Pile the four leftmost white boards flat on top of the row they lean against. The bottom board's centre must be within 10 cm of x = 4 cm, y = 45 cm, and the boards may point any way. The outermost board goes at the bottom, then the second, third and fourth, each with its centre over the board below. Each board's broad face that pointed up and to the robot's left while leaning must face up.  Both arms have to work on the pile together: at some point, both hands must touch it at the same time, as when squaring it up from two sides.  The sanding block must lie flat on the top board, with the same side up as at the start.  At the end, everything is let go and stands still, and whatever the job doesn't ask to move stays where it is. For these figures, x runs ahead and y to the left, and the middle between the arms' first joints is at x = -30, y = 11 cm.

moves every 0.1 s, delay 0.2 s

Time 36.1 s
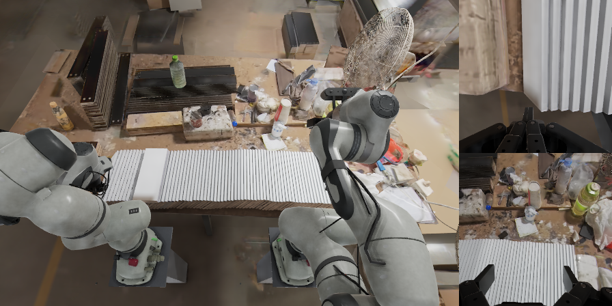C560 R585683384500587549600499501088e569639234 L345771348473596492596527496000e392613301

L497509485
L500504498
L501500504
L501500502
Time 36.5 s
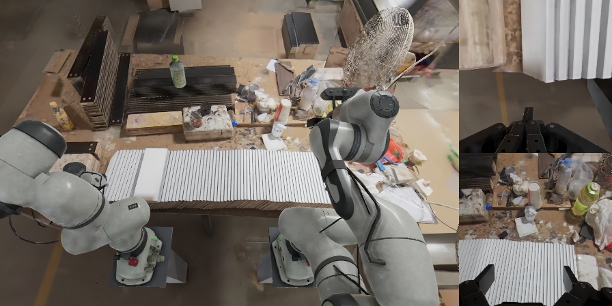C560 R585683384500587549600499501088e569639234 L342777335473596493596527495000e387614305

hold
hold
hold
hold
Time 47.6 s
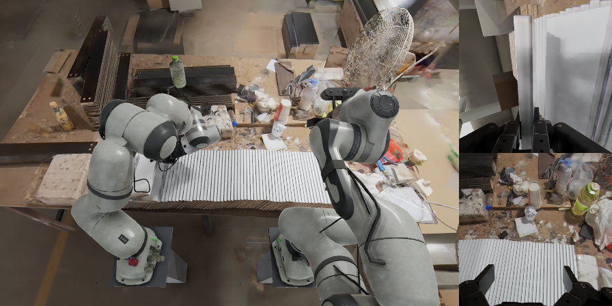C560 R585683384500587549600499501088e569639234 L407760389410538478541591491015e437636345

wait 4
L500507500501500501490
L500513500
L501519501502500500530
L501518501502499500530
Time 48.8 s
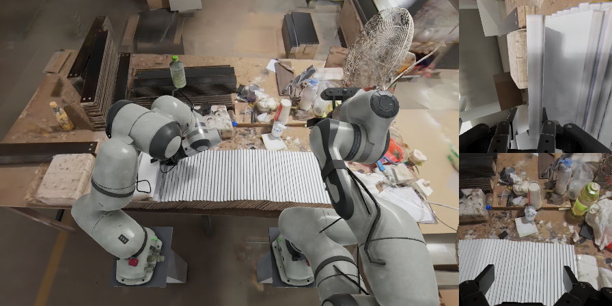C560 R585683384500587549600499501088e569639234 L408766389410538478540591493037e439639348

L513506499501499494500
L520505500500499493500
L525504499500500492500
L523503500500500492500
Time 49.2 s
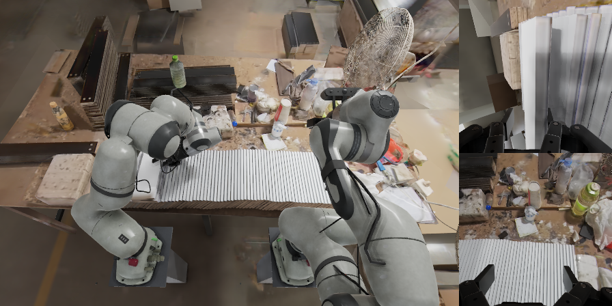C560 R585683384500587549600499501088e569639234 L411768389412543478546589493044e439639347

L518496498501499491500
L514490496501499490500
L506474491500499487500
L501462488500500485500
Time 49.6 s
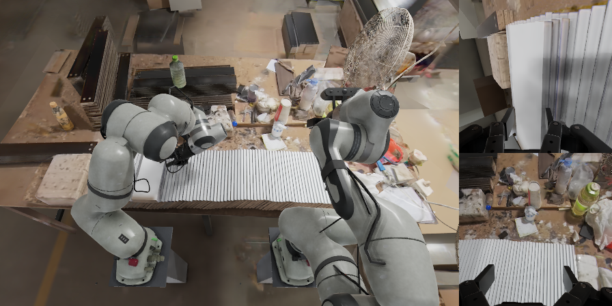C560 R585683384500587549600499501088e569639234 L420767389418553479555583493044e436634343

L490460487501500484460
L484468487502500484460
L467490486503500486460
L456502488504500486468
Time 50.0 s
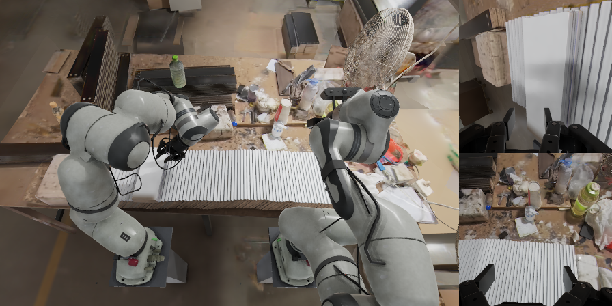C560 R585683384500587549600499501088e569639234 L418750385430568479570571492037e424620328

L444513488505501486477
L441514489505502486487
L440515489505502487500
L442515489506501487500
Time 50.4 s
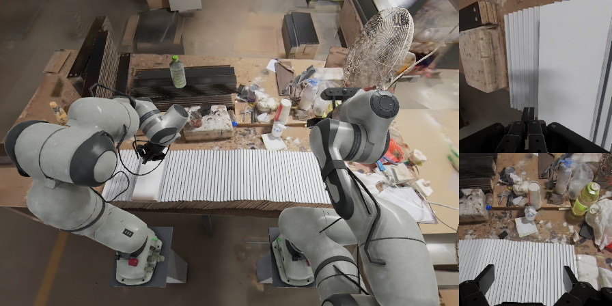C560 R585683384500587549600499501088e569639234 L399750381444581482583556495001e409613312

L442517485506501488500
L444518479505502488500
L450521472505502489500
L453522468505501490500
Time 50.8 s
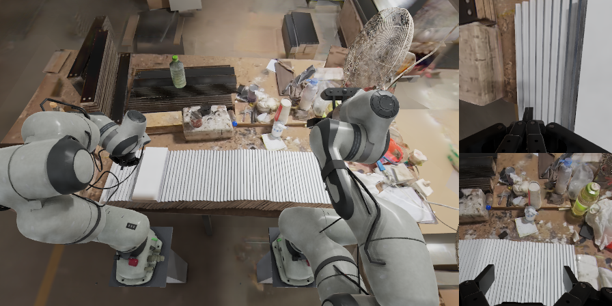C560 R585683384500587549600499501088e569639234 L373756375459590488591541496000e400612301

L462525459504501493500
L468526455503500494500
L478527450502500496500
L482527448502500497500
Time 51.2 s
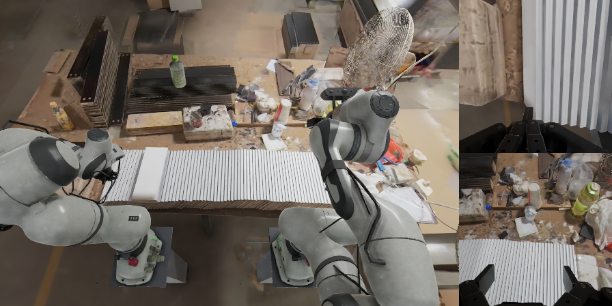C560 R585683384500587549600499501088e569639234 L354765360470595492595530496000e394612297

L490522456
L494518465
L497509485
L501504497
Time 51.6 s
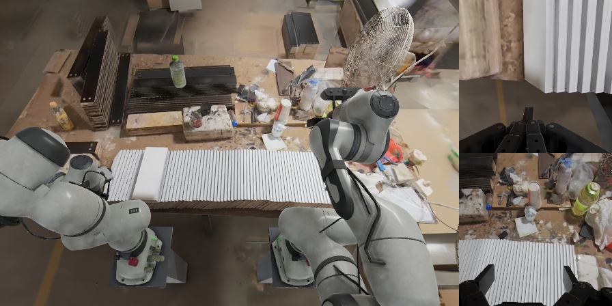C560 R585683384500587549600499501088e569639234 L347775339473596493596527496000e390613300

L502500504
L502500502
hold
L502501501
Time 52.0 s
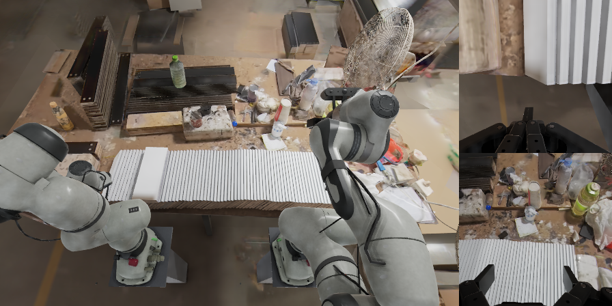C560 R585683384500587549600499501088e569639234 L346776337473596494596527495000e389613303

L502501501
hold
hold
hold
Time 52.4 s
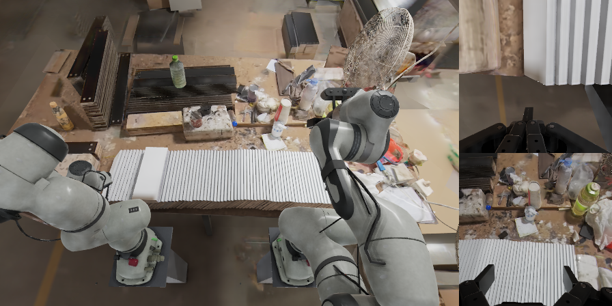C560 R585683384500587549600499501088e569639234 L346776337473596494596527496000e389613303

hold
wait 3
L500510502
L500519504500501499500
L500526506
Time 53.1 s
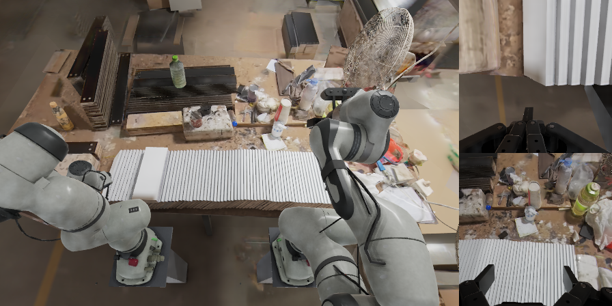C560 R585683384500587549600499501088e569639234 L346777337473596494596527497000e388614306

L499525509
L499514512
L498504514
L498498514
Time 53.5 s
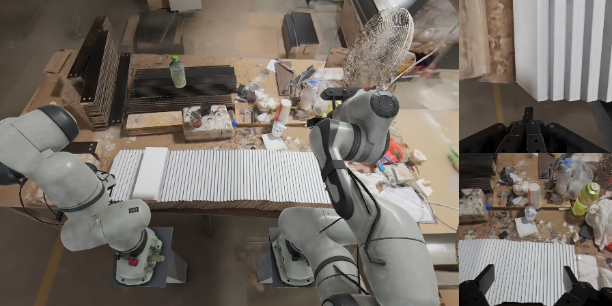C560 R585683384500587549600499501088e569639234 L347786340474596494597526495000e383620324

L499499510
L500500513
L500501516
L499499515
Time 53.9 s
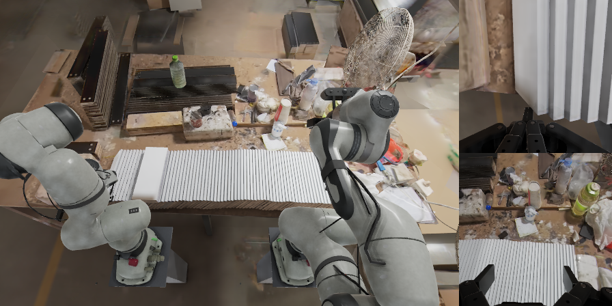C560 R585683384500587549600499501088e569639234 L347787345474596494597526496000e383621328

L498497511
L495481505
L493466500
L494463503500500501536
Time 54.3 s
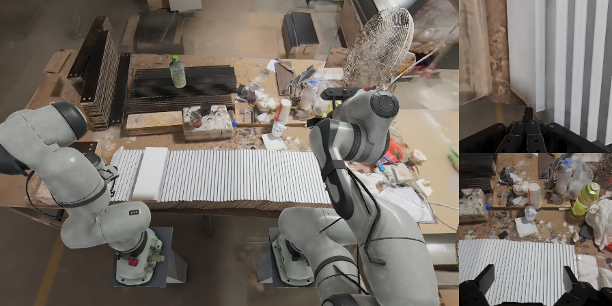C560 R585683384500587549600499501088e569639234 L346786351474596494596526495000e385621328

L497472509500500502536
L500490534499500504534
L503499550499500506525
L504504561499500507515
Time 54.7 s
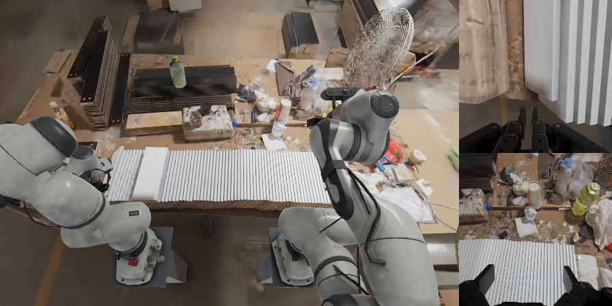C560 R585683384500587549600499501088e569639234 L344774355472596496596528496015e390614311

L502504562499500508506
L501502562499500508500
L501501561499500508500
L502502561499500507500
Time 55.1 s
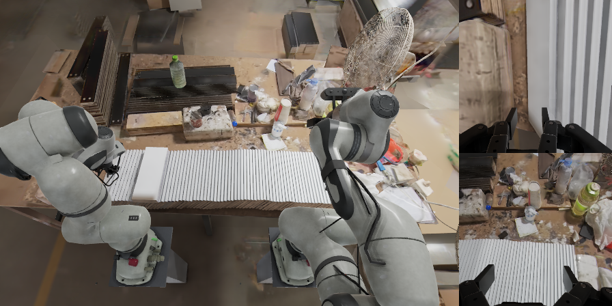C560 R585683384500587549600499501088e569639234 L347775380462592496592538495036e394618327

L501502562500500507500
L500502551500500506500
L500502540499500505500
L499500518
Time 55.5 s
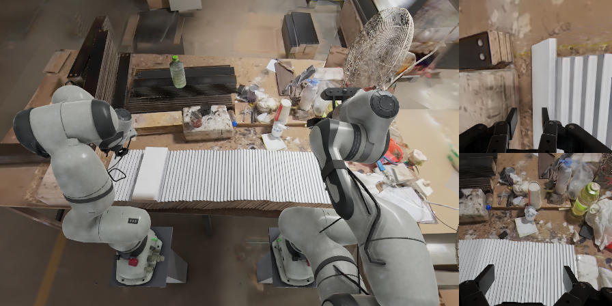C560 R585683384500587549600499501088e569639234 L349775406452588497588547494036e399625341

L497498505
L498499495
L498498497
L499498499
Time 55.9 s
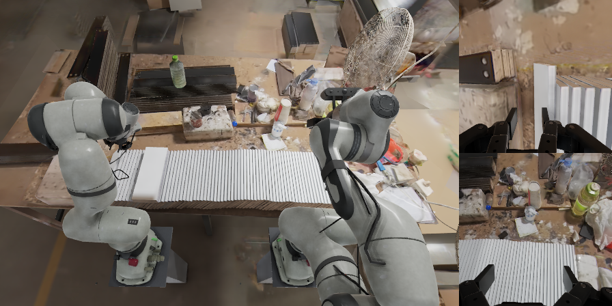C560 R585683384500587549600499501088e569639234 L350776414449586496586550494036e401629347

L499498499
L499500498
hold
hold
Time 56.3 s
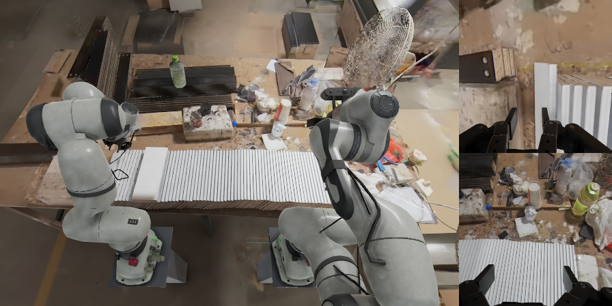C560 R585683384500587549600499501088e569639234 L350776413450586496586550494036e401628346

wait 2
L502504511498498504500
L505509522495496508500
L509515534492494513500
L510517537491493514500
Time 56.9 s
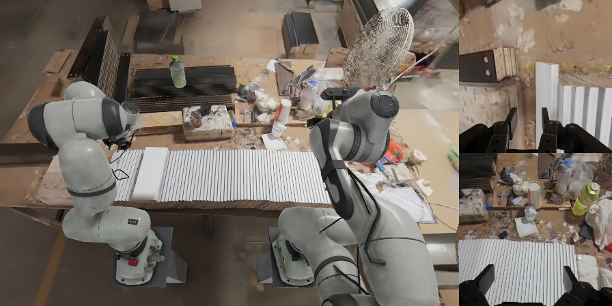C560 R585683384500587549600499501088e569639234 L349776415447585493585553494036e402631349

L505515532492494512500
L503513526494495510500
L499518507496497506500
L497523493498498503500
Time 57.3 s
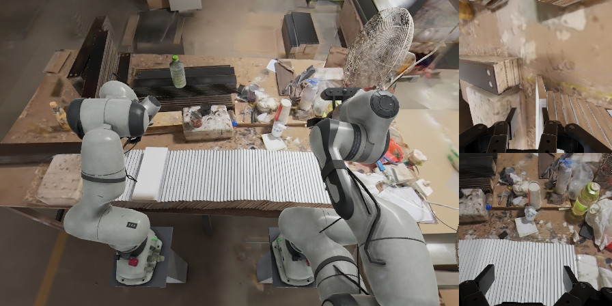C560 R585683384500587549600499501088e569639234 L354783428434572480574567494036e410646363

L490523487
L486519493
L491510499501500500464
L498504501501500501464
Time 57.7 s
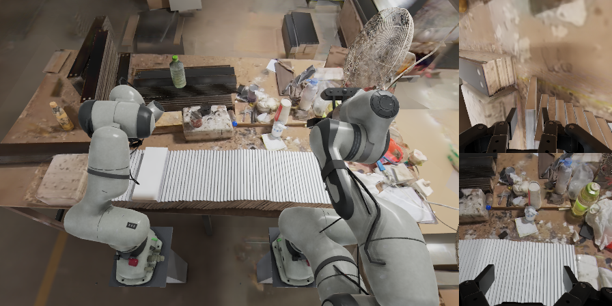C560 R585683384500587549600499501088e569639234 L351791426432569476572569494036e412654368

L501499502501501501466
L500499501500501501476
L499500512500500499485
L499500526501500497485
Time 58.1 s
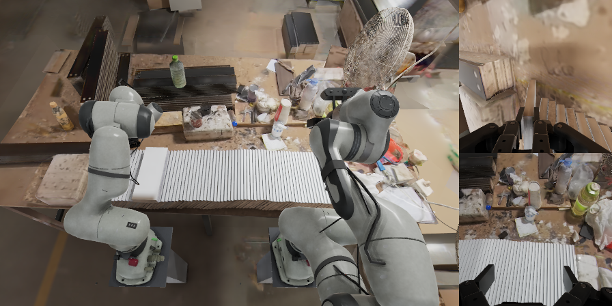C560 R585683384500587549600499501088e569638234 L350793426431569476572570494015e411656369

R493512507496503501472 L501499537501500496485
R486524514493507502472 L502500537500500496490
R476541525488510504475 L503500537500500497490
R473546531486513505486 L502500538500500496490
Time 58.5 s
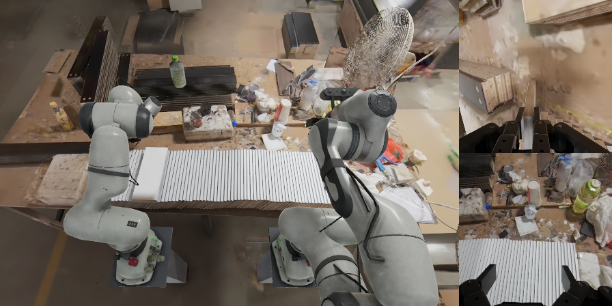C560 R583686385500589545600501498080e569636238 L350793437434572478575566495015e409659371

R471549532485513505500 L502500535500500496490
R470548533485513504500 L501500531500499496490
R471548531485514505500 L501500518
R471548532485514505500 L501500507
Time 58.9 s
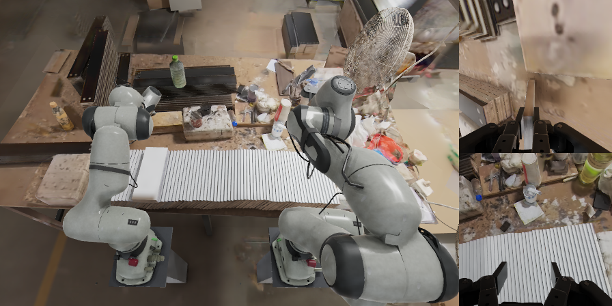C560 R573706397500597526598506479060e568619263 L352793451439576478578562495015e406667374

R472548533485513505500 L501500500500500501521
R471548532485513505500 L501500500500500501521
R471548532485514505500 L500501488500500501521
R470548531485514505500 L499502477500500501513
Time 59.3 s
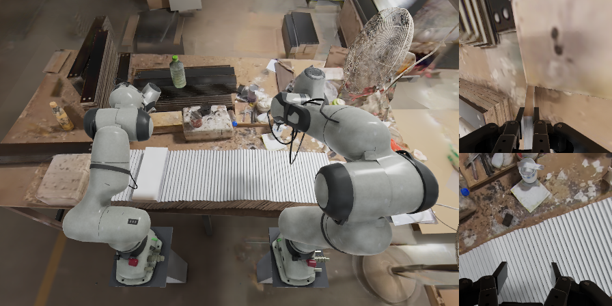C560 R561727409495600505590506458060e568612297 L352793454440576478579561496018e405669374

R470548531485513505500 L497503466
R470548531485513506500 L497502464501501502500
R472551530486512505500 L497503462
R474553528487511504500 L499503462
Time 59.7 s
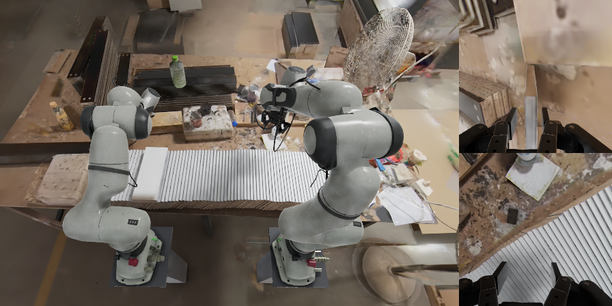C560 R549748422486598485579502439060e569620330 L351794444439576477578562496036e406664372

R477554523490509503500 L498502467500500501500
R481553520492507503500 L497501472
R487554515495505502500 L499502486501500501464
R488555513496503502500 L501501496501501501464
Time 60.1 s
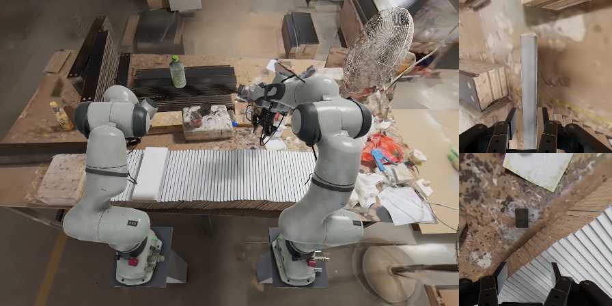C560 R539771432477593472569496428060e569638355 L349795429437575477577563495036e407656369

R491548509 L500499502500501501466
R494540507 L500499500500500501476
R498518504 L499500500500500500485
R500504502 L499500500500500500485
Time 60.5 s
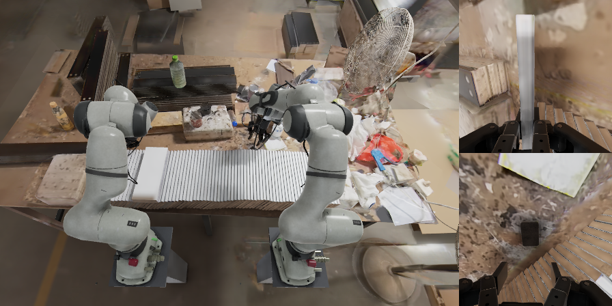C560 R535793436473591468566494426060e568654366 L349795427437574478577564495015e408654368

R501496501 L500500500500500500485
hold
hold
hold
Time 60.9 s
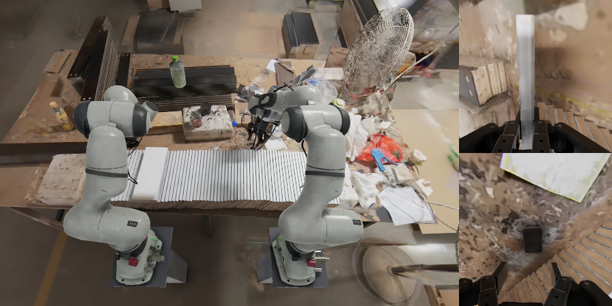C560 R535796437473591469567494426060e568657368 L349795427437574478577564495015e408654368

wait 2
R501513499500498500500 L503489500500500501490
R502526499500495500500 L506478499
R502533499500496499500 L513460497500500505490
R501527501500498499500 L517452494500500507490
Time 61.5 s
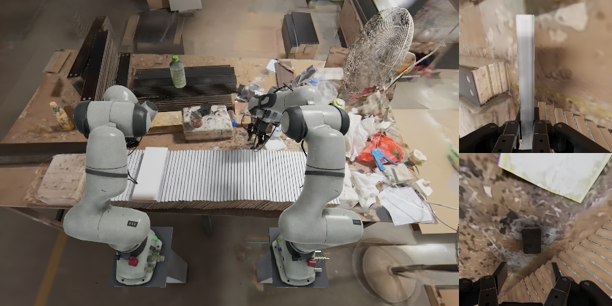C560 R535799436474591468568494427060e568658369 L349793427437574478576564496015e409653367

R501518500 L521450492499500509490
R501517500 L521452492499500508490
R501512500500499500460 L523456489499500508490
R500505501500499500460 L528460485500501508490
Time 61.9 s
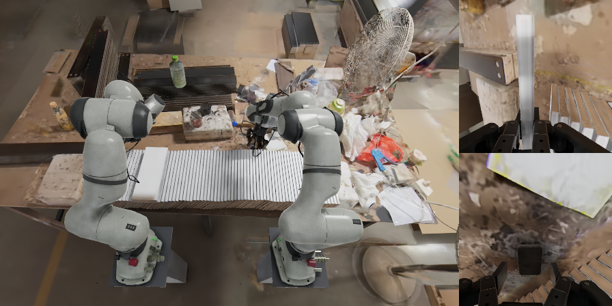C560 R535809435475591467570493429060e567665372 L357774425430568478570571496015e414642360

R500498501500500500460 L537471476499501509490
R500499500500500500460 L543480471499501510490
R501500499500500500464 L545490468499500509490
R501500499500500500467 L544494468499500509490
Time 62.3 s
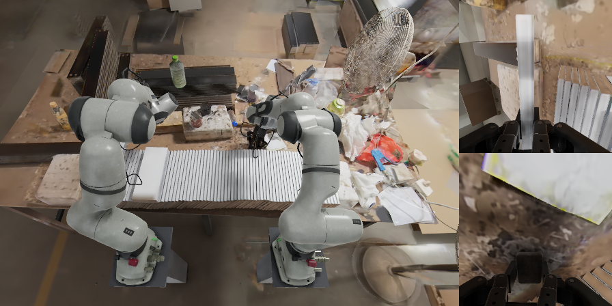C560 R535812436475591467571494430035e567668372 L370760417422559478561579495015e421634351

R500488500500500500467 L543495467498500508490
R500476501500500500467 L543495468498500508490
R498458500 L545495468499500508490
R498451497 L545494468499500508490
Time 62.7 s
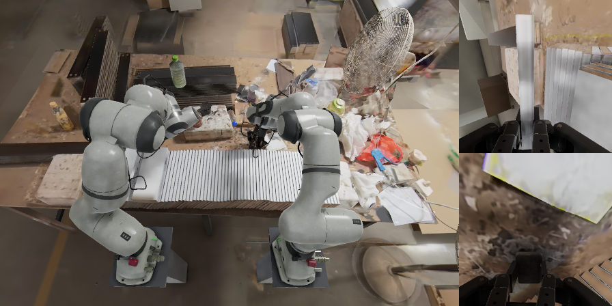C560 R535809436475591467571494430033e567665372 L389758404415548478551586493015e429633346

R497447496 L538496472499500507490
R497446497 L530496478499500506490
R497455498 L513497490499499503490
R497464498 L503498497
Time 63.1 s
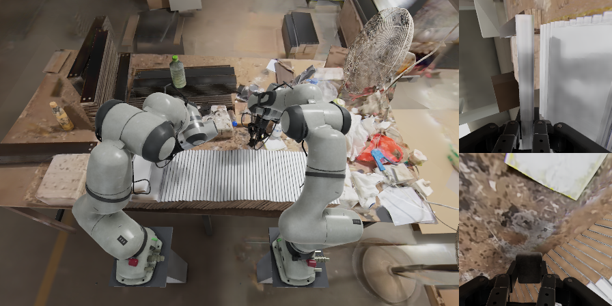C560 R535789436476591467571494430033e567653366 L406757391410539479541591493015e437634343

R498484498 L497499501
R499496499
R500502499
hold
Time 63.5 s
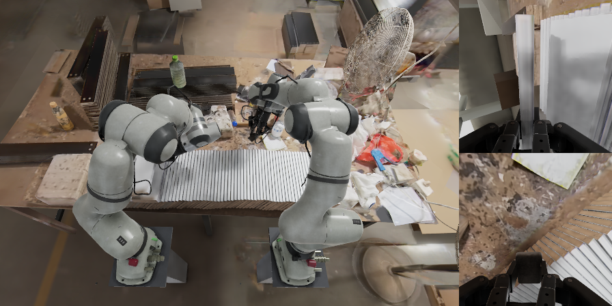C560 R534776435476591467571494430033e567645361 L407757389410538478540591493015e438634342

hold
hold
hold
hold
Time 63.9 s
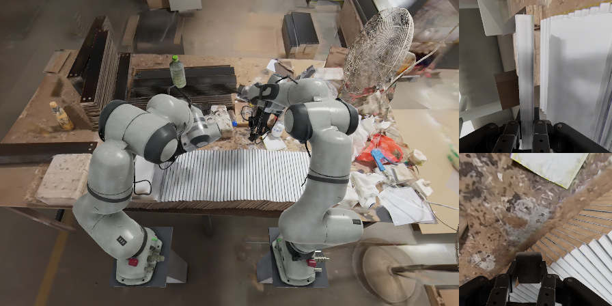C560 R534777435475591467571494430033e567645361 L408756389410537478540591492015e439635343

L500506499
L500513499
L501518499501500500530
L501517500502500499530
L502511500501500498530
L503508500501500497521
L504507500500500497512
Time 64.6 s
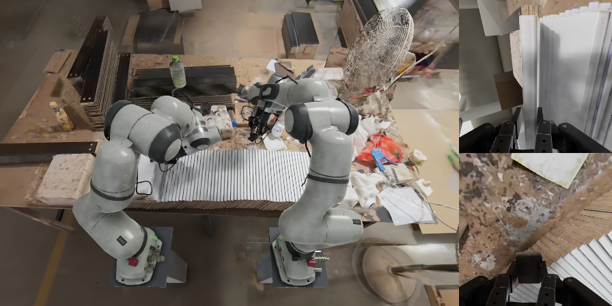C560 R534777435475591467571494429033e567645361 L408762389410538478540591493028e440637345

L505507500500500497500
L513506500500500495500
L521506500501500493500
R488491495 L525503500501500492500
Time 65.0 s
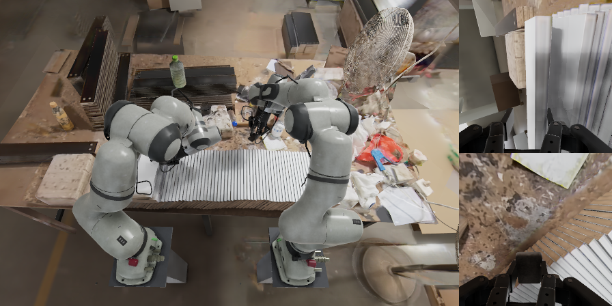C560 R534777435475591467571494429033e567645361 L409764389411541478543590493045e440637345

R475482489 L523501499500500492500
R460470481500499500490 L518496498500499490500
R454466477500498500490 L514490496501499490500
R451468476 L505472492501499487500
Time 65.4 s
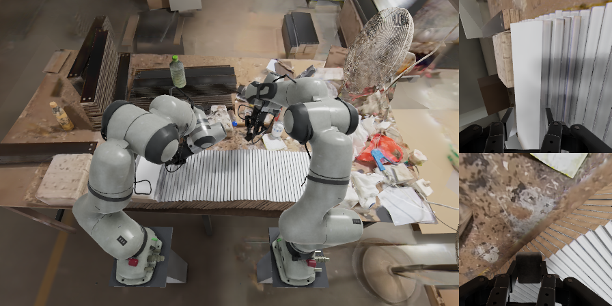C560 R526772433475591467571494430033e565642359 L419764389416550478552585492045e438634342

R450471476500498499490 L501460489501500485500
R448477475 L493459488502500482460
R447480475500499500490 L489467489502500481460
R446487474500499501490 L480488491503500480460
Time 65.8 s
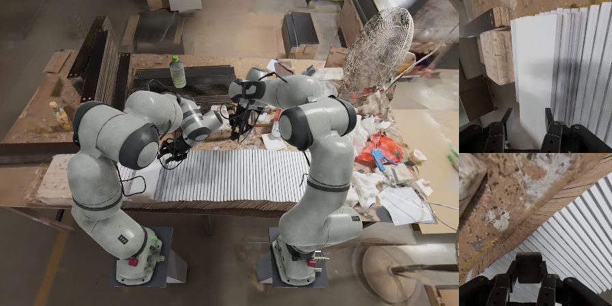C560 R505758424476591466573494432033e559635351 L421751386427565478567574493043e428623330

R445491475500498500490 L475499495505500480467
R443496474 L470508496506501479477
R442498476501499500490 L469510496506501478486
R444501476501498501490 L469510497506501478500
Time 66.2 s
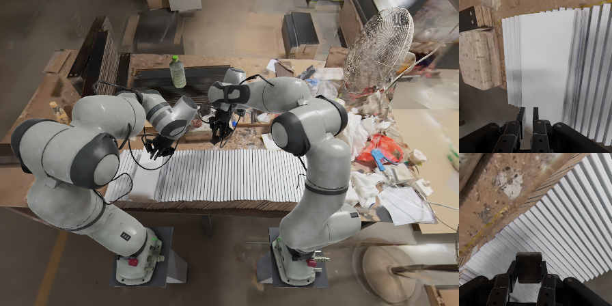C560 R481753413476590465575494434033e552633347 L412744384448583481585552495008e411613312

R443501476 L469510497506500478500
R442500476500499500490 L467511498506500478500
R442500476 L464512497505500478500
R443500477500498500490 L454517497505500478500
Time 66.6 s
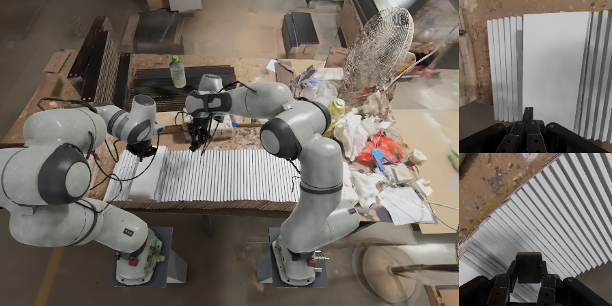C560 R456752403476590465577496436033e543636347 L398748383476596487597524497000e399612299

R442500477 L449520498504500479500
R444503478500498500490 L443524499503499482500
R446506478 L444524501501499486500
R451510480 L454521503501500490500
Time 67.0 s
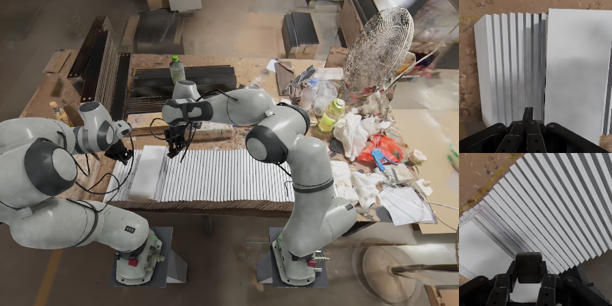C560 R431752393476590464579496438033e532643347 L377754381507599492600493498000e393612299

R454511482500499499490 L463517502501500492500
R462512485 L482509502501499495500
R466511488501499499490 L493503501
R482507494 L501499501
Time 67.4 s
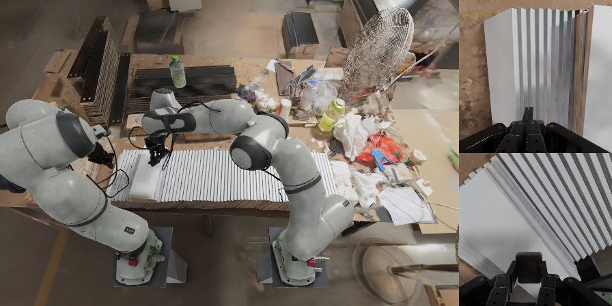C560 R410756385476590463580496440033e521653347 L360762381521597492598479498000e396614317

R494502499
R503499503
R503499501
hold
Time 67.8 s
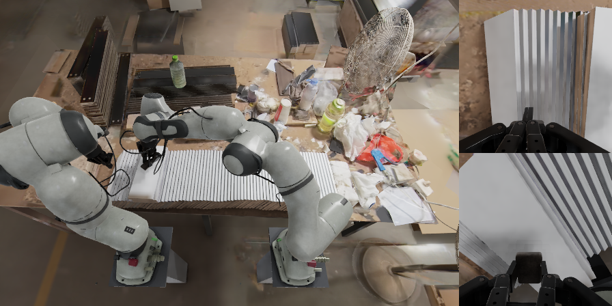C560 R403758383477590463580496440033e516660346 L360762382523597492597477499000e396615319

hold
hold
hold
hold
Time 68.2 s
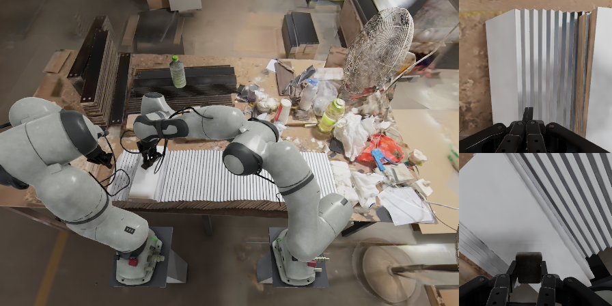C560 R404758382477590463580496440033e516660346 L359762382522597492598478499000e396615319

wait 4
R498508498
R496517496
R494522496500499501490
R495520497
R497510500
R498506500
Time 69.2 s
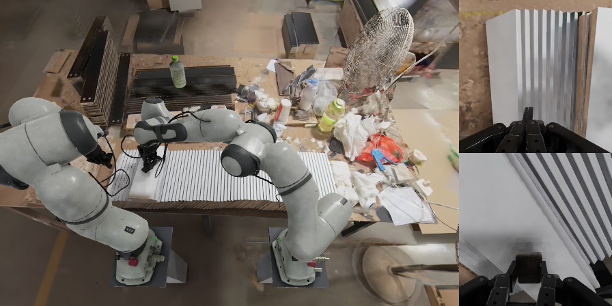C560 R402765381477590464580496441033e515662346 L359762382522597493598478499000e396615319

R498503500
R499503500
R499501501499500500519
R499501501499500500519
